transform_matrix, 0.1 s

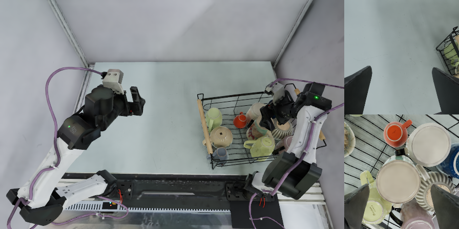R 265 -371 202, 50 38 -78, 64 -77 3, 85. L 250 171 349, 88 -28 -39, -22 -96 19, 85. Camera -174 -3 966, 51 4 -86, 2 -100 -3
right matrix: 0.587 0.636 0.502 0.265 0.510 -0.771 0.381 -0.371 0.629 0.032 -0.777 0.202; gripper: 0.085
left matrix: 0.421 -0.218 0.880 0.250 0.083 -0.958 -0.276 0.171 0.903 0.189 -0.385 0.349; gripper: 0.085

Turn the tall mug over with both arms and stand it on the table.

right matrix: 0.579 0.649 0.494 0.262 0.498 -0.761 0.416 -0.366 0.646 0.005 -0.764 0.201
